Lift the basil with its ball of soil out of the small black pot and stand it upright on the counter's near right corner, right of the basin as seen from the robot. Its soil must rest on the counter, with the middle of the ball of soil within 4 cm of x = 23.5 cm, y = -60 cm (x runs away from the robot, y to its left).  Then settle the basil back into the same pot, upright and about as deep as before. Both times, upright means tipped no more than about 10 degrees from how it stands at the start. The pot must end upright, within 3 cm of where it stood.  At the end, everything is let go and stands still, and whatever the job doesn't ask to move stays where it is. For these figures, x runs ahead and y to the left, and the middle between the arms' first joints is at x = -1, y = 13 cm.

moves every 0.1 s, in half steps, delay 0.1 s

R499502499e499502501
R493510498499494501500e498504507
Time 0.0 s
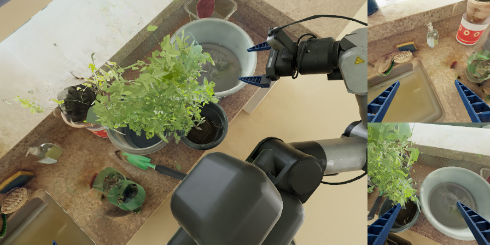C573 R547661348424560524532503595101e629655287 L394690212463558573590503543101e466683134

R488522495496486504500e495510512
R482530495493480507500e493514519
R474538491491476508500e491518526
R468544488492472509500e487522530
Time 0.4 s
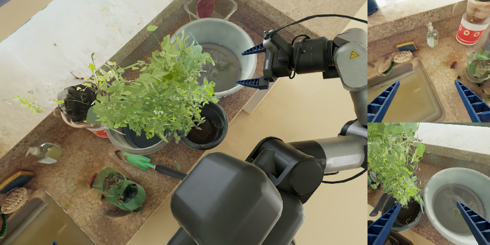C573 R543667347419557511519507598101e628658290 L394690212463558573590503543101e466683134

R466550482491468511500e485524535
R463554479491466514500e482524537
R460558476492464515500e481526539
R460560474491464516500e476526540
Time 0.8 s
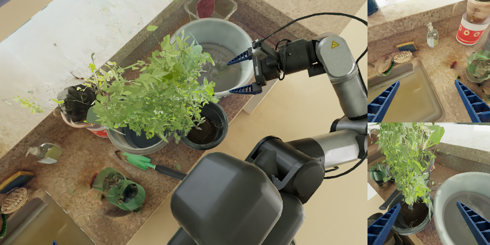C573 R535678342414549488492512599101e625663296 L394690212463558573590503543101e466683134

R461560471491466516500e476524540
R461558468492468515500e475522538
R464558465493470517500e474520537
R468556467495472515500e474518534
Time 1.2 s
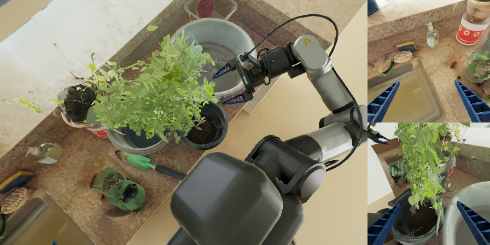C573 R527690336414537465467513594101e620667304 L394690212463558573590503543101e466683134

R474554467496474514500e474514531
R478548469496478514500e477512528
R483544472497482511500e480510523
R489538475498486510500e482508519
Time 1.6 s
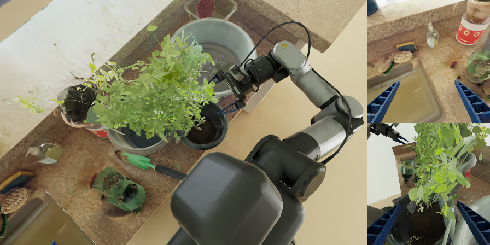C573 R523700329418528450451510587101e615670309 L394690212463558573590503543101e466683134

R491530481498488507500e485506516
R495524486498492504500e488504513
R496512493e494502508
R499506499e497500503
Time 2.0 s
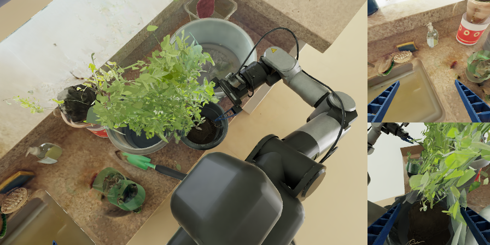C573 R522705326420524445446509583101e613671311 L394690212463558573590503543101e466683134

hold
hold
hold
hold
R492504494502496496460
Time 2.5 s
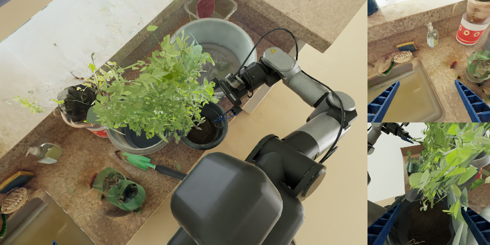C573 R521705326420524445446509583101e613671312 L394690212463558573590503543101e466683134

R482508489502492493460
R477508483502490493464
R477510483502490493482e488470529
R478510482502490493493e487464530
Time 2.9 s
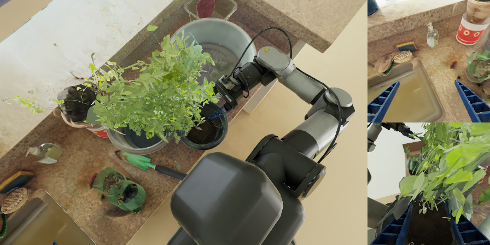C573 R518707324423528442442510581055e611670315 L394690212463558573590503543101e466683134

R481512482502490490500
R483508483502492493500
R482506486502494493485
R482506486500494494485
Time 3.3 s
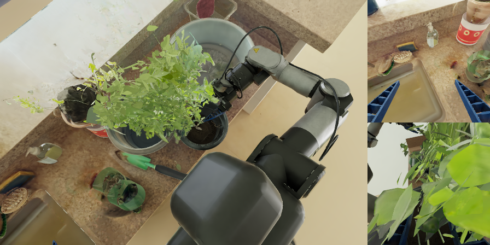C573 R514709321429533438439513578048e608665320 L394690212463558573590503543101e466683134

R484506488502494496492
R485506489502494496500e485480519
R488504489500494494500e486478520
R491506490500494494500
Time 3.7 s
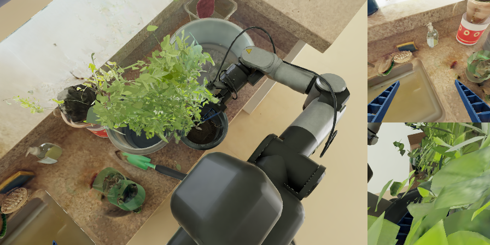C573 R511710319433536436436515575037e605664323 L394690212463558573590503543101e466683134

R489504491502496496500
R491504492500496497500
R492504491500496497500
R492502494e491490511
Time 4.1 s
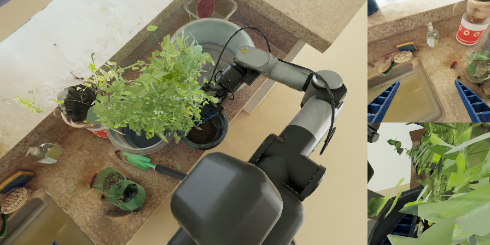C573 R509711317435538434435516574037e603663325 L394690212463558573590503543101e466683134

R492502494501496499500e491488511
R495504494
R495502494500498497500
R495502494500498497500
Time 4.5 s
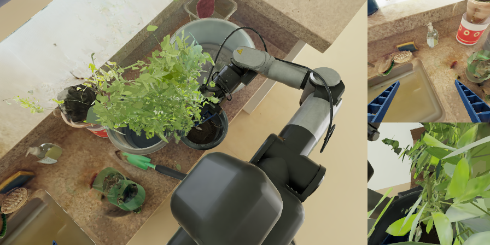C573 R507712317437539433434517573037e601662326 L394690212463558573590503543101e466683134

R495502494500496497500
R495502494
R495502494500498500495
R495502494500500500495
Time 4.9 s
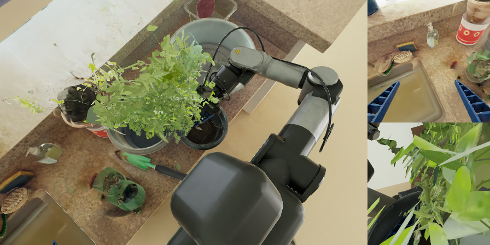C573 R506712316438541432433518572035e600662327 L394690212463558573590503543101e466683134

R493502493e498492504
R495502491e497492505
R498502494
R499500496500498500467
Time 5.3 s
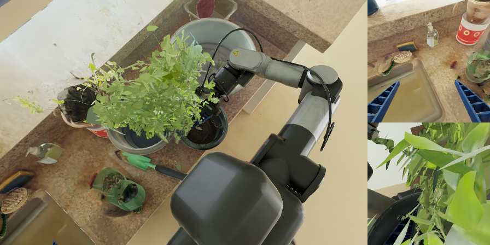C573 R505713315438540433433518572033e600661327 L394690212463558573590503543101e466683134

R500500497500498500467
R500500497500500500482
R500500497500500500492
R500500497499500499492
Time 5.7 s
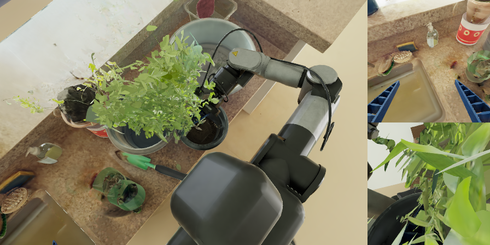C573 R505713315438541433433517572009e600661328 L394690212463558573590503543101e466683134

R500500497499500499492
hold
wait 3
R501494501e501500499
R501476507499502501492e506496498
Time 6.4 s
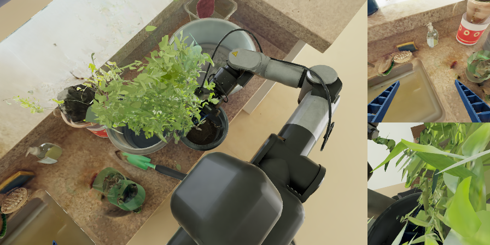C573 R505713314439541432433518572009e600661327 L394690212463558573590503543101e466683134

R501452516e510488496
R503432521498504504492e512482495
R504418523498506504492e517478493
R510410520e519474491
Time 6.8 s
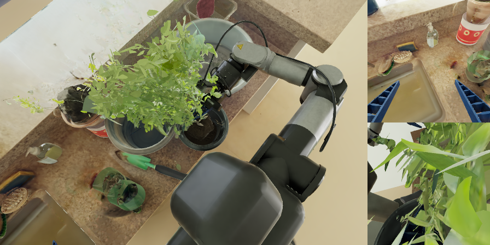C573 R506701318436539433435519573009e602658326 L394690212463558573590503543101e466683134

R515406516501504501492e519470491
R516406512e518470490
R518412505503500500492e516470491
R518424500e512472492
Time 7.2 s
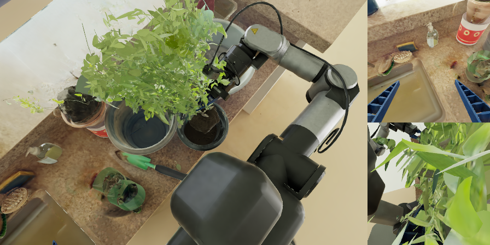C573 R510682320436539434436519574009e606652325 L394690212463558573590503543101e466683134

R516436497504500499492e510476494
R512452495e506482495
R506470498e503488497
R503488500e500496500
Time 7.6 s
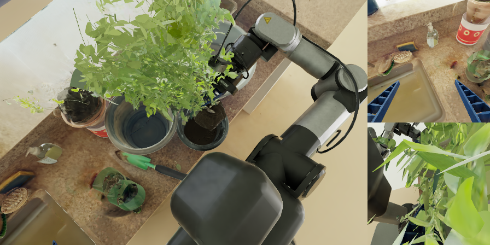C573 R513672319437541435436519574009e608648323 L394690212463558573590503543101e466683134

R499494501
R499496501
R497496503
R497496503
R497496503
R497496503
R499496501
hold
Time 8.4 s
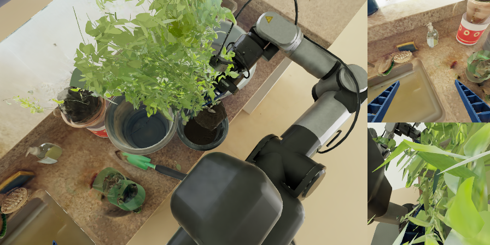C573 R513672319437541435436519574009e608648323 L394690212463558573590503543101e466683134

hold
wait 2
R499500517501506499492e500498500
R499500559501522499492e506502495
R507502619501544501492e516508485
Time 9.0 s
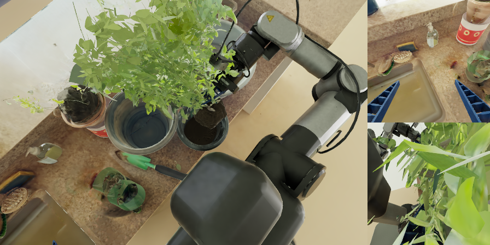C573 R513672324432542439441518579009e609649322 L394690212463558573590503543101e466683134

R529502675501564504492e524514476
R567504711501580501492e532514466
R614504728500590500492e536512460
R665504725499594501492e538510455
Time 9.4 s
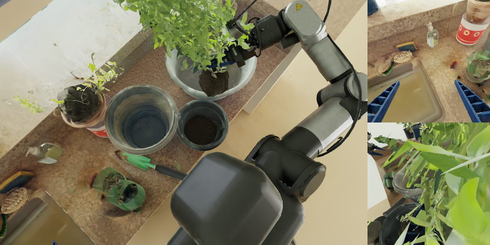C573 R526672366410541484491517598009e614651316 L394690212463558573590503543101e466683134

R708502701499594501492e537504451
R727500662500588500492e534500451
R720496615499576499492e528496456
R683494573500558500492e520494466
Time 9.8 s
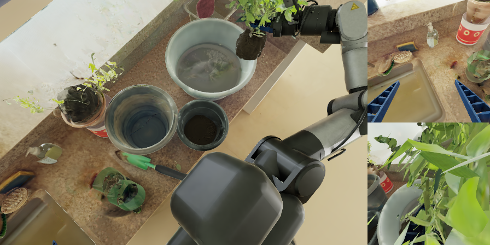C573 R570672400418541540551518584009e620651308 L394690212463558573590503543101e466683134

R614494538500534500492e511496479
R543498512500514500492e505498493
R507496502
hold
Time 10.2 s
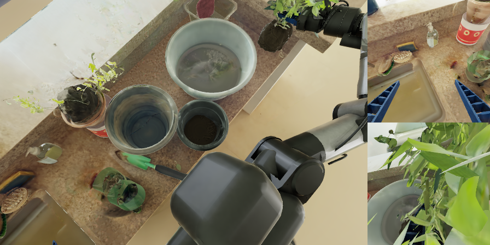C573 R584672405425540553563518575009e623651305 L394690212463558573590503543101e466683134

hold
hold
R511516509500504500492e500508497
R541564528500520500492e502538487
R570626545501538501492e501576475
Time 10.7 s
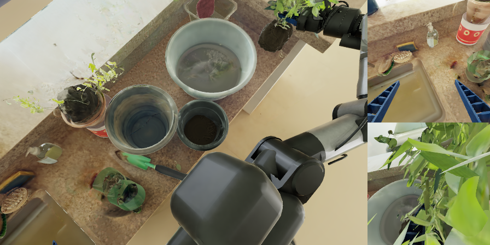C573 R588677408429540558568517571009e622656303 L394690212463558573590503543101e466683134

R568674544501544501492e493602468
R538688531499540501492e480608472
R503666516497528503492e473594481
R483606507499514501492e476560492
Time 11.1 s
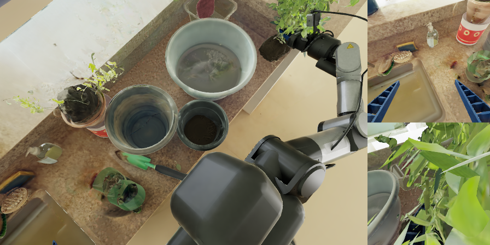C573 R600713415449540576586518548009e621672298 L394690212463558573590503543101e466683134

R484540503e487526498
R489504502
R494496502
R497496503
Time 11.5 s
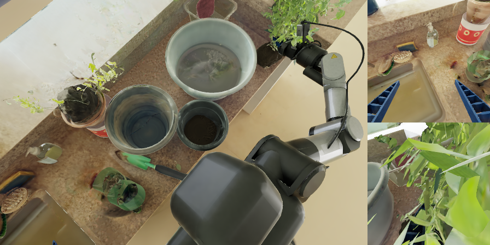C573 R598719415451541577587518546009e619678298 L394690212463558573590503543101e466683134

R497496503
R499498501
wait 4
R499502501
R499506501
R497508500
R499508499
R500508497
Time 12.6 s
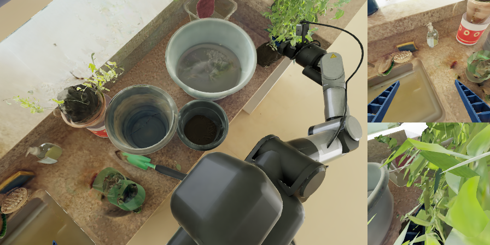C573 R598719416451540577587517547009e618678298 L394690212463558573590503543101e466683134

R500510497
R499508499499500501540
R499506499499500501540
R501506499500500500540
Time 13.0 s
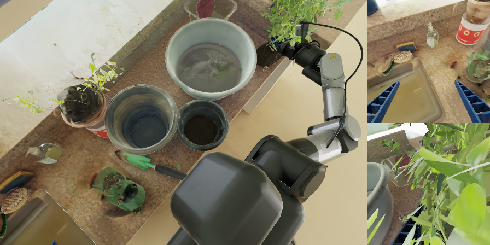C573 R597719416450540577587518547037e618678298 L394690212463558573590503543101e466683134

R503508497499500499529
R503510495497500500515
R503510495497500500506
R503506497
